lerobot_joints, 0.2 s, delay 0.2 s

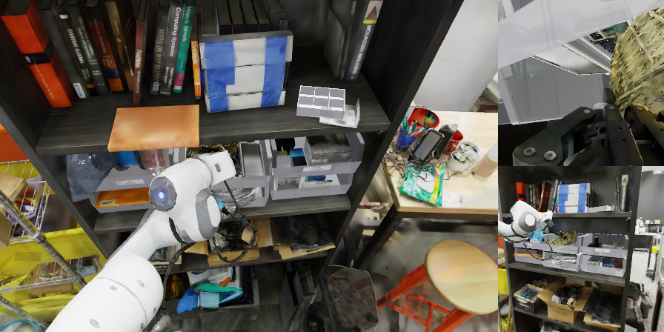R joints -51 -42 66 -142 13 174 41, 589 132 347, 81 -25 -54, 38 92 14, 7. Camera -16 3 1053, 63 8 -77, 13 -99 1
{"j1.pos": -51.1, "j2.pos": -41.7, "j3.pos": 66.4, "j4.pos": -142.3, "j5.pos": 13.2, "j6.pos": 173.6, "j7.pos": 41.4, "grip.pos": 8}

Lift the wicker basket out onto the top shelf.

{"j1.pos": -49.9, "j2.pos": -42.3, "j3.pos": 65.0, "j4.pos": -141.4, "j5.pos": 13.2, "j6.pos": 171.7, "j7.pos": 40.7, "grip.pos": 0}
